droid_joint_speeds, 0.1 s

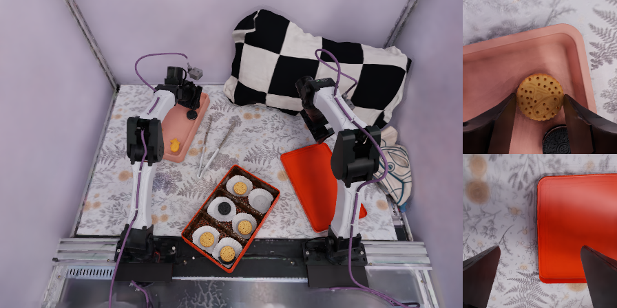R joints 11 120 106 -73 30 82, 413 -281 122, 14 -48 -87, -95 -30 1, 89. L joints -6 149 129 -28 17 16, 623 199 39, 61 -34 -72, -49 -87 1, 48. Camera -180 6 971, 50 2 -86, 1 -100 -2

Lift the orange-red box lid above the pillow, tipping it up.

[0.00, 0.00, 0.00, 0.00, 0.00, 0.00, 0.00, 0.00, -0.05, 0.39, -0.45, 0.00, 0.01, 0.61]
